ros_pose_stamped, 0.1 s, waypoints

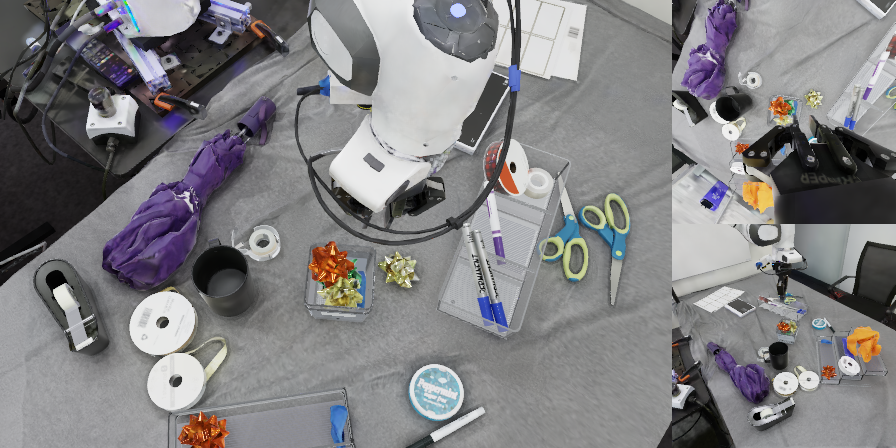R 646 -144 215, -11 -5 -99, 73 68 -11, 26. Camera 832 -431 847, -31 34 -89, 75 66 0
pose: {position: {x: 0.6456, y: -0.1436, z: 0.2150}, orientation: {x: -0.398, y: -0.915, z: 0.044, w: 0.039}}
gripper: {position: 0.0259}

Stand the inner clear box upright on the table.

pose: {position: {x: 0.6650, y: -0.1470, z: 0.2081}, orientation: {x: -0.427, y: -0.902, z: 0.051, w: 0.034}}
gripper: {position: 0.0261}
